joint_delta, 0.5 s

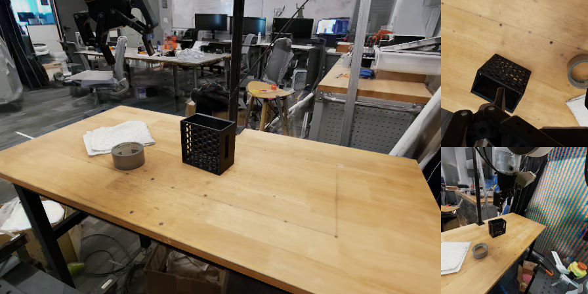R joints -1 -23 10 -141 -12 128 -4, 466 33 308, 21 -19 -96, -29 93 -25, 88. Camera 49 -367 393, 81 38 -45, 44 -90 2

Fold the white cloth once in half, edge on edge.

R512856574813414454431501
